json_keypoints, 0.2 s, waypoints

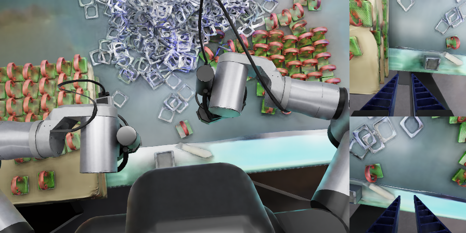R 300 -151 110, 0 -1 -100, 26 -97 1, 27. L 237 122 183, 9 1 -100, 9 -100 -1, 27. Camera 131 -7 1104, 18 -2 -98, -11 -99 0
{"right": {"points": [300.1, -150.1, 230.0, 293.9, -128.7, 109.8, 305.9, -173.8, 110.2]}, "left": {"points": [226.1, 120.1, 302.9, 238.8, 98.4, 183.2, 234.4, 145.1, 183.5]}}

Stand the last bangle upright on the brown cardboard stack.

{"right": {"points": [300.6, -185.4, 234.9, 295.2, -162.5, 114.9, 305.7, -208.5, 114.9]}, "left": {"points": [231.7, 66.9, 270.5, 254.0, 48.3, 151.7, 246.7, 94.9, 152.4]}}
